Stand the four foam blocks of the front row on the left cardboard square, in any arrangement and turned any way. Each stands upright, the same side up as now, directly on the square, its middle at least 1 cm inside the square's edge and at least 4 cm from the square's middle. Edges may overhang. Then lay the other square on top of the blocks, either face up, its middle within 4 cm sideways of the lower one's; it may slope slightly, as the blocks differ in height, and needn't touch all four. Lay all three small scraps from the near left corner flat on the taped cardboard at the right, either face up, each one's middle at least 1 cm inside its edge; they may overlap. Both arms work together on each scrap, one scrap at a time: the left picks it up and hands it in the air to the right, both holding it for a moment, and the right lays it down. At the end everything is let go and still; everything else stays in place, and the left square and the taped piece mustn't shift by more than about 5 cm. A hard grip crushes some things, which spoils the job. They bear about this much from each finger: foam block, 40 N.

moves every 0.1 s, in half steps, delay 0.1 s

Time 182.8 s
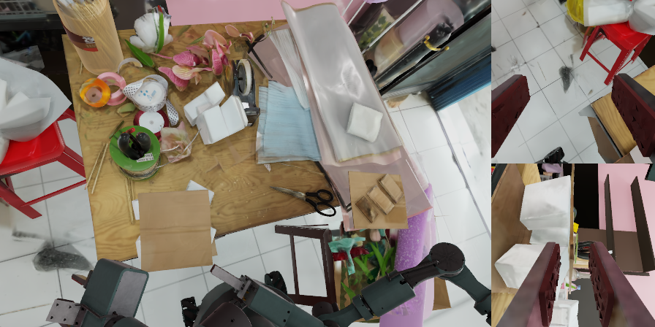C569 R522662242414501550496400495017e640635246 L461647233439577518527499596051e497656187

R512466495
R512462495500500500528
R512464495500500500528
R507480498500500500514e493480513
Re490484508
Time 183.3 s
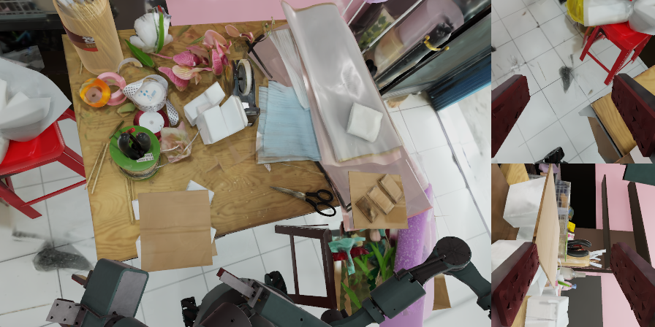C569 R524654240414501550496400495045e642633249 L461647233439577518527499596051e497656187

hold
hold
hold
hold
hold
hold
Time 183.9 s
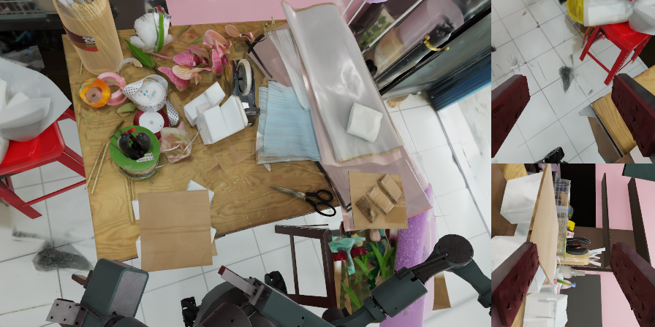C569 R525653241414501551495400495045e641631250 L461647233439577518527499596051e497656187

hold
hold
hold
hold
hold
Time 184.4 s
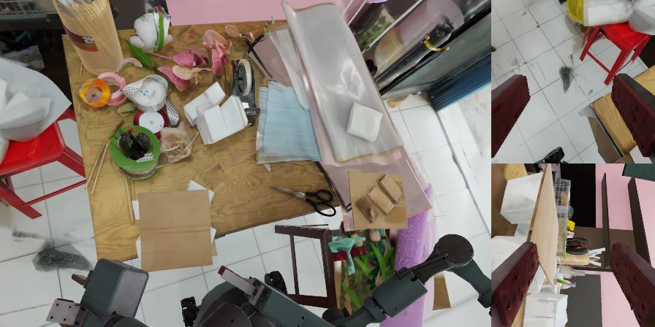C569 R525653241414501551495400495045e641631250 L461647233439577518527499596051e497656187

hold
hold
hold
hold
hold
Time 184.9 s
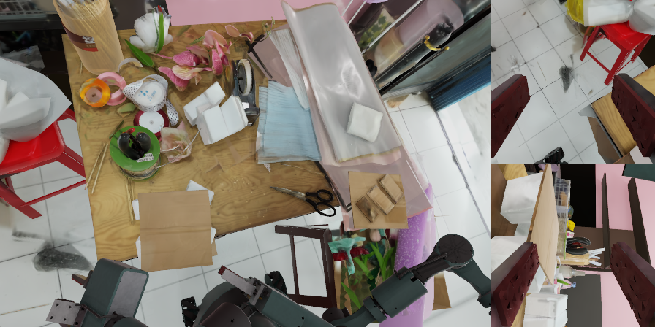C569 R525653241414501551495400495045e641631250 L461647233439577518527499596051e497656187

done
